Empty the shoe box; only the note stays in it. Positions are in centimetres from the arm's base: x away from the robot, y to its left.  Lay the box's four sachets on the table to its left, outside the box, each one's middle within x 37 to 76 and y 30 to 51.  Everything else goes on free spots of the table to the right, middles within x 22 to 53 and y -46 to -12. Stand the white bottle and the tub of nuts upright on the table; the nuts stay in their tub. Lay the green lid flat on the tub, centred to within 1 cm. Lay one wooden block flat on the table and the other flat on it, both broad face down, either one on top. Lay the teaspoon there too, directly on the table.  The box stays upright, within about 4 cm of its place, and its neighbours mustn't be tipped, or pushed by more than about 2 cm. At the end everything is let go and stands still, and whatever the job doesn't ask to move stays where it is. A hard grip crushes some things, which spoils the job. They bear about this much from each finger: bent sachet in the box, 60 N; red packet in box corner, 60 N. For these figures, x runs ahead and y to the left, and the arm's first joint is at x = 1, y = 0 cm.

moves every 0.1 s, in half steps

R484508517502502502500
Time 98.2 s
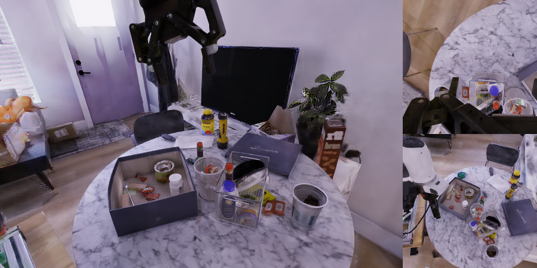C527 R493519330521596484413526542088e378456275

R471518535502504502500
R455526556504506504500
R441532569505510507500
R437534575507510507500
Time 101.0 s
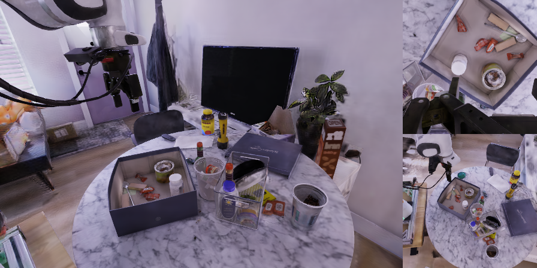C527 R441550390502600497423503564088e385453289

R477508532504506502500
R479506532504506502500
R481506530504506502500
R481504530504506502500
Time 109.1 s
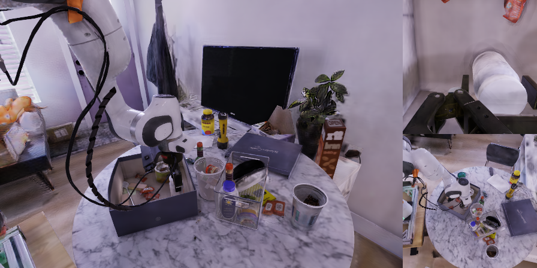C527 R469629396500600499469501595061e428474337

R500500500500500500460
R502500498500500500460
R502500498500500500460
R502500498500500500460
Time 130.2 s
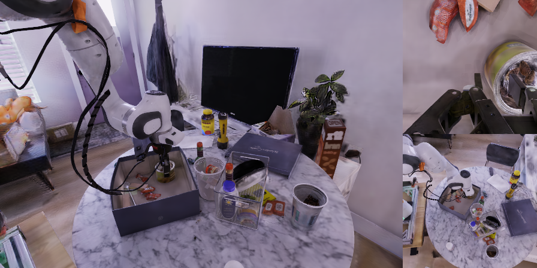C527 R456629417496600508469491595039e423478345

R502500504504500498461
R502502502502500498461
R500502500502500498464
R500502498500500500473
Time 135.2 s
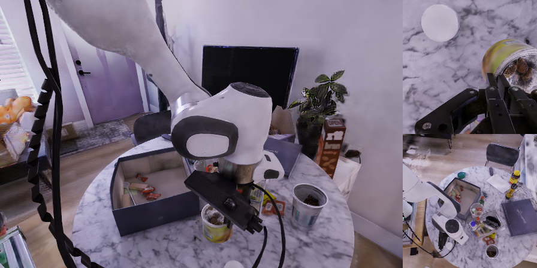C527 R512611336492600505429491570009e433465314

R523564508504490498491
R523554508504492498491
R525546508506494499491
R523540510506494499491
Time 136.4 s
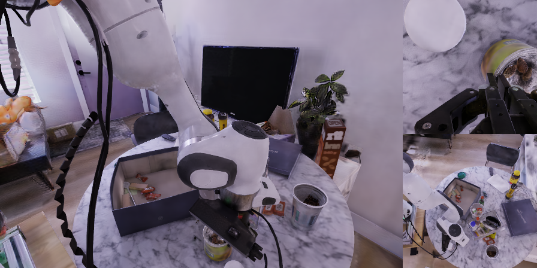C527 R512628336491600504426491567009e443475319

R519508508506496499491
R519506508506498497491
R519504508504498496491
R517504508
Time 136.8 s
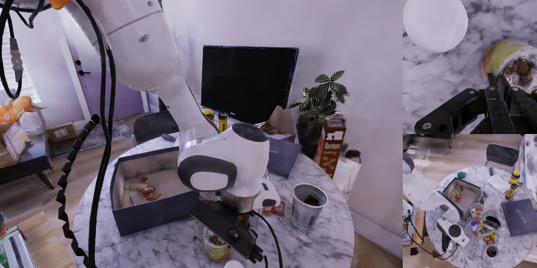C527 R513629337492600504426491567009e444475319

R517504508
R517504508
R517504508
R515504507
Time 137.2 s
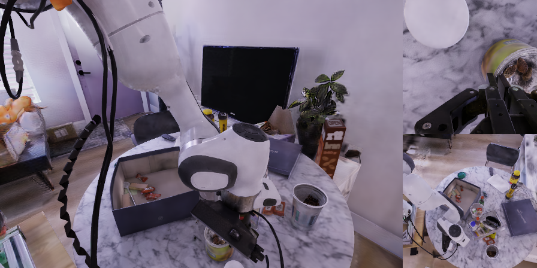C527 R514629337492600505426491567009e444476319

R512504505
R506504501
hold
hold
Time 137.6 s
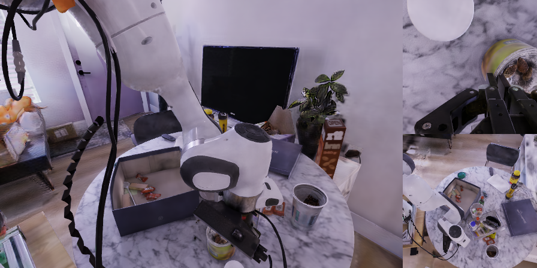C527 R515629338493600506426491566009e445476319

hold
hold
R498500498500500502520
R498498498500500502520
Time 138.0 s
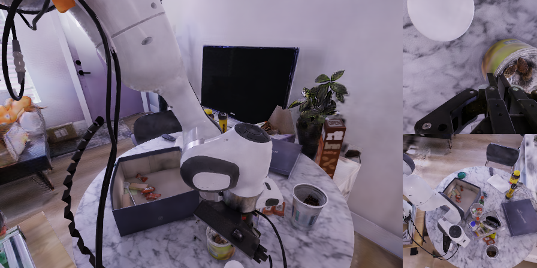C527 R515629338493600506426491566014e445476319

R498498498500500502520
R498492500500500500511
R498468502
R498444504
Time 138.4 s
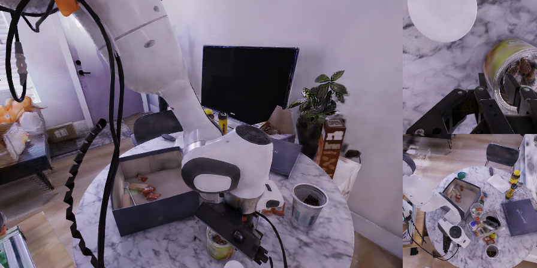C527 R515630337493600506426491566029e445476319

R467416529
R435392552
R410396566
R393408567
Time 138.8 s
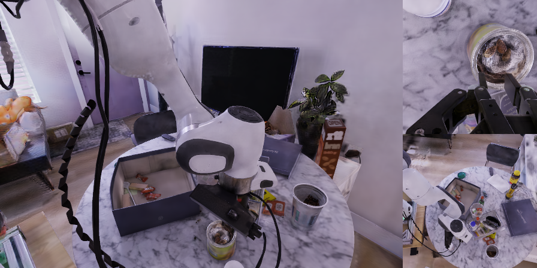C527 R512621346495600508425491565029e439471319

R393424554496502504500
R395440545494502503500
R398448541494504503500
R402452541494504503500
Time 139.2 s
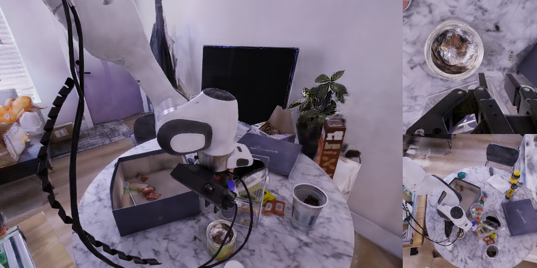C527 R501615357494600507424491565029e430466319

R403454545496504502500
R403456547496504502500
R405456548496504502500
R407458548496504500500
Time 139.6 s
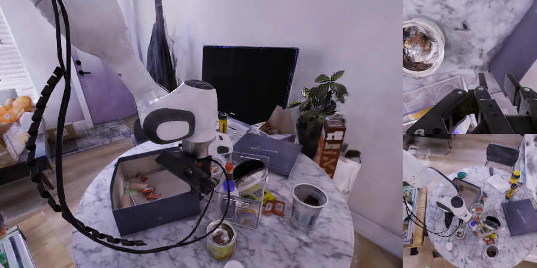C527 R490612367494600507424491565029e424463320

R407460548496504500500
R409462546496504500500
R409466546494504497500
R411468546494504497500
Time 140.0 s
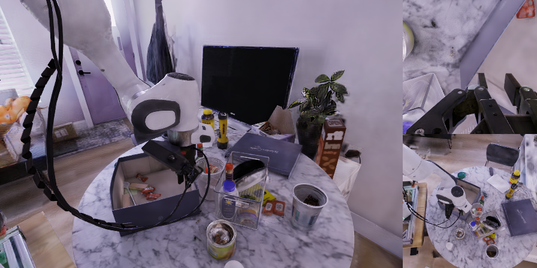C527 R479609377494600506424491565029e419461320

R414468544494504497500
R414470544496504498500
R414470544496504498500
R416472540496504498500
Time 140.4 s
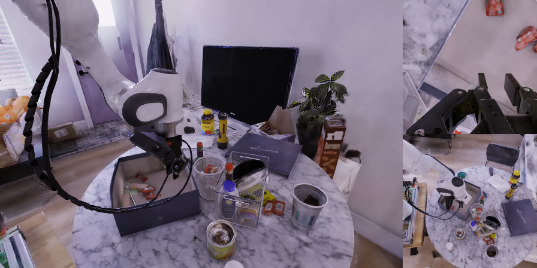C527 R468607387494600505424492565029e416461322

R418474543496504496500
R418474543494504495500
R420474543494506495500
R421476547494506495500
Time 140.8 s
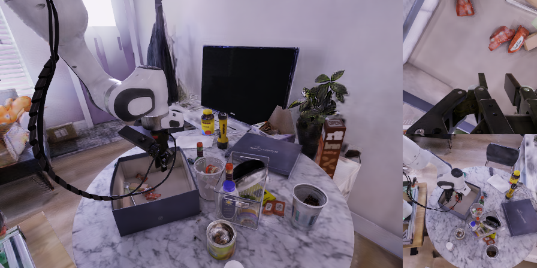C527 R457606396495600504424493565029e412460323

R423476549496504496500
R427478550496504496500
R429480550494504497500
R429484552494504497500
